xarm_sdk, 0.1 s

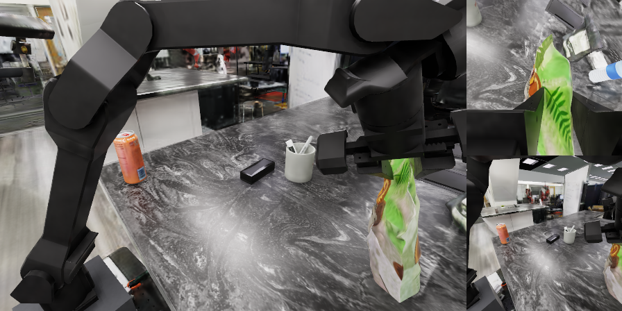R 377 -365 208, 60 -19 -78, 16 -92 34, 20. Camera 10 -374 388, 66 60 -45, 66 -75 -4
arm.set_servo_cartesian([377.2, -365.1, 208.3, 156.2, -31.3, 22.9])
arm.set_gripper_position(200)

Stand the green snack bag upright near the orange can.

arm.set_servo_cartesian([408.8, -309.0, 210.7, 157.5, -32.0, 27.8])
arm.set_gripper_position(0)
